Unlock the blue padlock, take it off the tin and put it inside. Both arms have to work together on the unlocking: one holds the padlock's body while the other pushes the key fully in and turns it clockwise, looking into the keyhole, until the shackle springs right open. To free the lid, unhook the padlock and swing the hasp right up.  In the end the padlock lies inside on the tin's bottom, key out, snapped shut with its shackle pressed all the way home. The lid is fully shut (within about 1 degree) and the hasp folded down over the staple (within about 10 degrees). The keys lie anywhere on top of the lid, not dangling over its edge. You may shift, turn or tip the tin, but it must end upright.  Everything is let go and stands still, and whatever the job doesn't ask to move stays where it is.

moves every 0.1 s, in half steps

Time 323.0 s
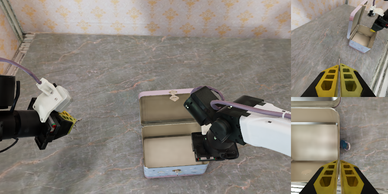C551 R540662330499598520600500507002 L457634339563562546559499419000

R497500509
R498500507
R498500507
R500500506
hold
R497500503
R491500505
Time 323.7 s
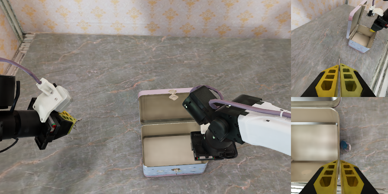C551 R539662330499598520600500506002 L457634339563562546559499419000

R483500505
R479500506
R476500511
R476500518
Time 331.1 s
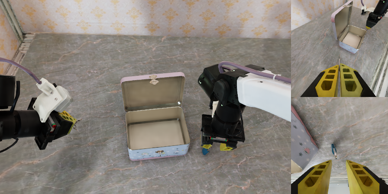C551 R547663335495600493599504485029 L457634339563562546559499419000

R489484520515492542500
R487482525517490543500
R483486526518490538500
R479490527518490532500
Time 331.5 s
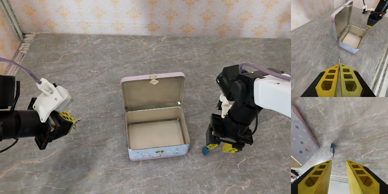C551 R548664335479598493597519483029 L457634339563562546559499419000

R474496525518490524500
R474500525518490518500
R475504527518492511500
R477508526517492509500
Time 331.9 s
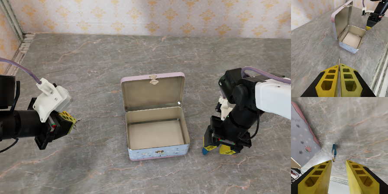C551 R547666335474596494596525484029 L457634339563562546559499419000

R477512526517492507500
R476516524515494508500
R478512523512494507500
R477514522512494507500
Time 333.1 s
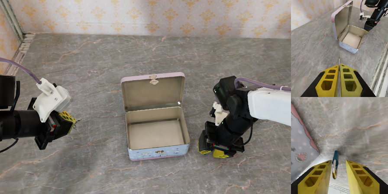C551 R544672335472596495595528487029 L457634339563562546559499419000

R489502520511498501500
R489500520511498501500
R489500520509498502500
R491500517509498502500
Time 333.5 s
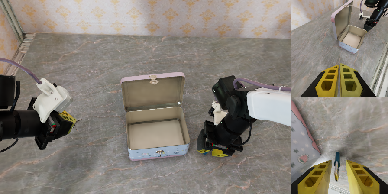C551 R543672336471596497595528488029 L457634339563562546559499419000

R495500512506498500500
R497500509
R499500504
hold
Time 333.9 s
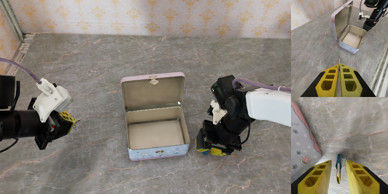C551 R543672337471596499595529489029 L457634339563562546559499419000

hold
hold
R500500500500500500491
R500500500500500500491
R500500500500500500495
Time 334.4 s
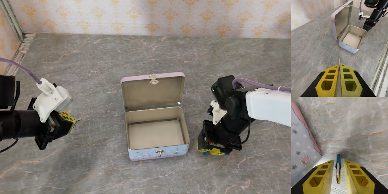C551 R543672337471596499595528489021 L457634339563562546559499419000

hold
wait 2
R500500500500500500492
R500500500500500500492
R500500500500500500492
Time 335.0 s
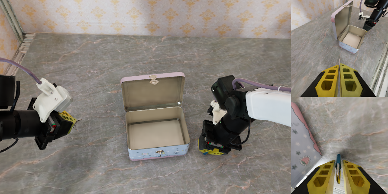C551 R543672337471596499595528489012 L457634339563562546559499419000

hold
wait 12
R498498501500500492500
R498498501499500484500
R496498501501500477500
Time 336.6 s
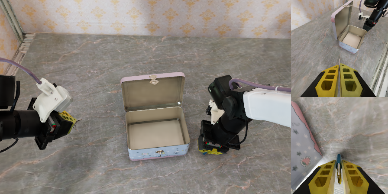C551 R542672338475597500596525490011 L457634339563562546559499419000

R501498502500502471500
R506498498499504469500
R510498497496506468500
R513498496496506468500
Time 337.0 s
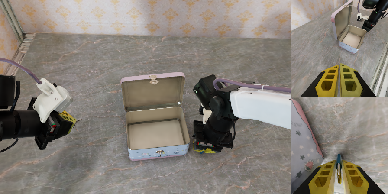C551 R540673338487599501599513492011 L457634339563562546559499419000

R513498496496506468500
R515500495496506474500
R515500495496506480500
R515500495496506487500
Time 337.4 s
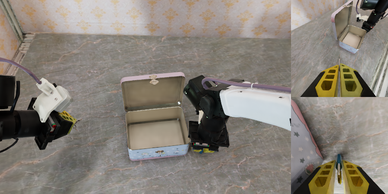C551 R539673338496600501599504491011 L457634339563562546559499419000

R517500495497504490500
R517500493497504490500
R515500495497504490500
R515500493497502490500
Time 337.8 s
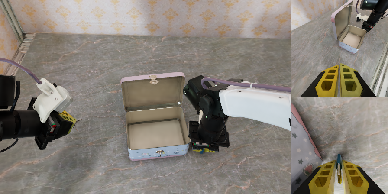C551 R540673339498600501599502489011 L457634339563562546559499419000

R513500494496502495500
R508500493
R505500494
R502500493
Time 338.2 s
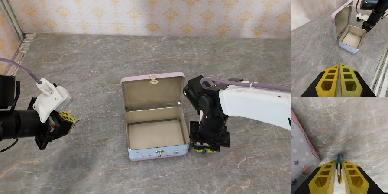C551 R541673338500600501599500489011 L457634339563562546559499419000

R502500493
R501500496
hold
hold
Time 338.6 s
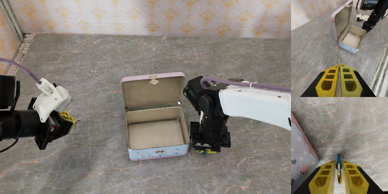C551 R541673338501600500599499489011 L457634339563562546559499419000

hold
hold
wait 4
R496500501501500502506
R496500501501500502506
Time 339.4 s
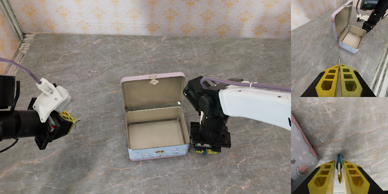C551 R542673337501600500599499489014 L457634339563562546559499419000

R496500501501500502506
R499498502
R499494502
R499488502
R499480502
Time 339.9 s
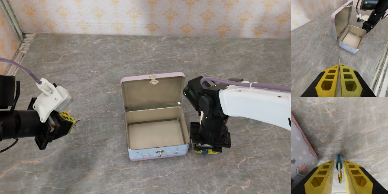C551 R542673337501600499599499489018 L457634339563562546559499419000

R499470502
R497462505
R496456507
R496460507
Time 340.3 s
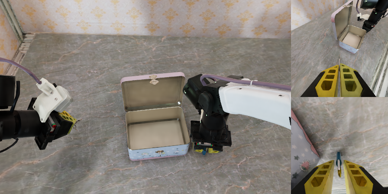C551 R542671337502600498599498489018 L457634339563562546559499419000

R497468505
R497472505
R496472507505498503500
R495472510507498502500
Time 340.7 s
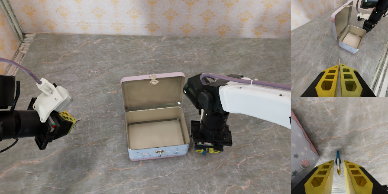C551 R542670337502600497599497489018 L457634339563562546559499419000

R495472510507498504500
R497476509507500502500
R497484505
R499492502
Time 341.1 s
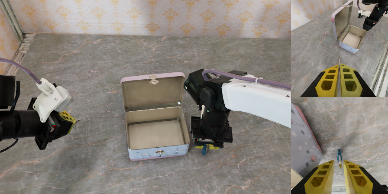C551 R541667338501600500599499489018 L457634339563562546559499419000

hold
hold
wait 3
R501502502
R501502502501500502492
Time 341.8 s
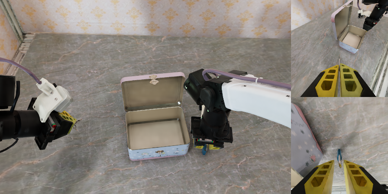C551 R541667338501600499599499489016 L457634339563562546559499419000

R501502502501500502492
R500502500500500500494
hold
hold
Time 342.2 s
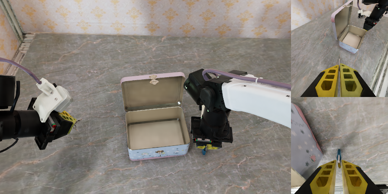C551 R541667338501600499599499489008 L457634339563562546559499419000

hold
hold
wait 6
R500502500500500500491
R500502500500500500491
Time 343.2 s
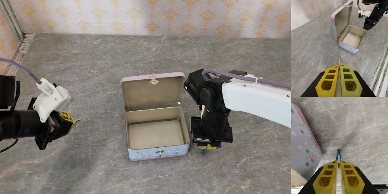C551 R541667338501600499599499489004 L457634339563562546559499419000

hold
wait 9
R500504500
R498504501
R498504501
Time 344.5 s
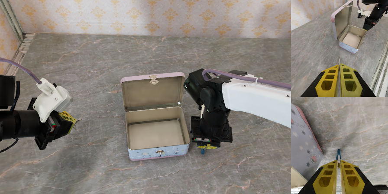C551 R541667338501600500599499489004 L457634339563562546559499419000

R499504498500504500497
R501506498498510501497
R501506498498514501497
R499506498498518501497
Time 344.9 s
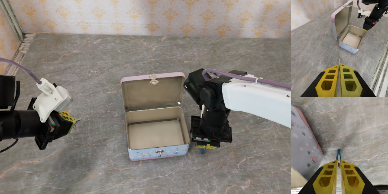C551 R541667338500600500599500486004 L457634339563562546559499419000

R499504498498520499497
R499504498499522498497
R499504498499516498497
R501506498498512499497
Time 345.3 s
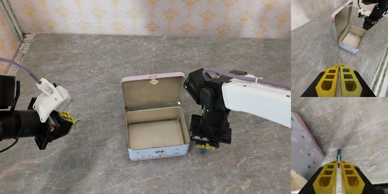C551 R541667338500600500598500478003 L457634339563562546559499419000

R501506498498508499497
R501504498
R501504498
R501506498
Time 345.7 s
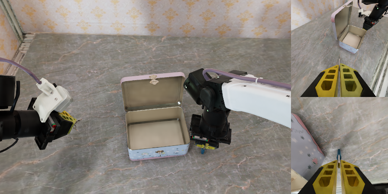C551 R541667338500600500597500476003 L457634339563562546559499419000

R502504499
R503504497
R501504498
R501504498
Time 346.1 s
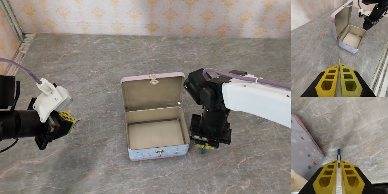C551 R541667338500600500597500475003 L457634339563562546559499419000

R501504498
R502504499
R502504499
R501504498
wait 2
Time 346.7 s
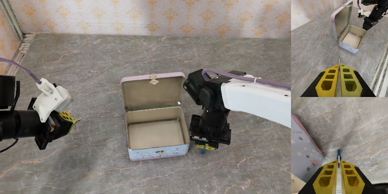C551 R541667338500600500597500475003 L457634339563562546559499419000

hold
R501502498
R501504498
R503508497
R503510497
R503514495
R504518493
R504522493
R505524490
R505526490
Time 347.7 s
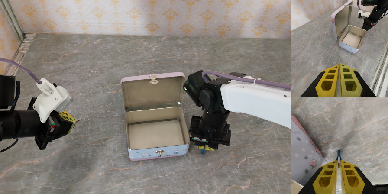C551 R541668338500600500597500475003 L457634339563562546559499419000

R507528488
R506532486
R508536485
R509540483
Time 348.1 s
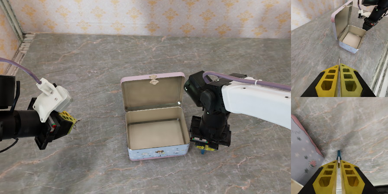C551 R541668338499600501597501475004 L457634339563562546559499419000

R511544482
R509544483
R509548481
R511552480
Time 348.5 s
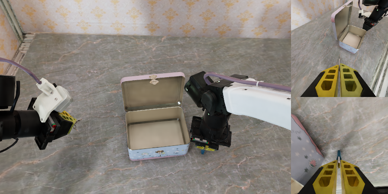C551 R541668338499600502597502475004 L457634339563562546559499419000

R500500500500500500497
hold
R501504496
R501504498
R501492498
R501480498
R499468498
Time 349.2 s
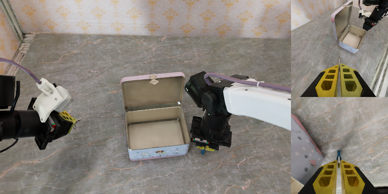C551 R541668338499600502597501475004 L457634339563562546559499419000

R499456498
R499460502
R499468504
R499474502
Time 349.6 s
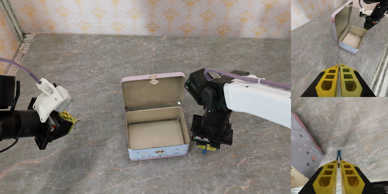C551 R542666337500600500597500475004 L457634339563562546559499419000

R497476505505500503497
R496476507507500504497
R497476509507500504497
R496476507507500504497
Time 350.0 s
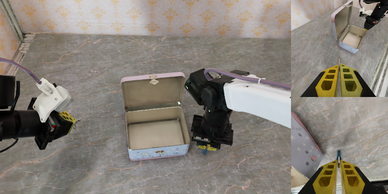C551 R542665337500600500597500475004 L457634339563562546559499419000

R496478507507500504497
R497482505
R499492502
hold
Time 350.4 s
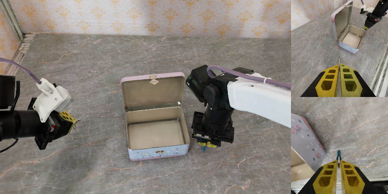C551 R541663338499600503597502475004 L457634339563562546559499419000

hold
hold
R498478499510490499497
R496456499522480497497
R493436498534470494497
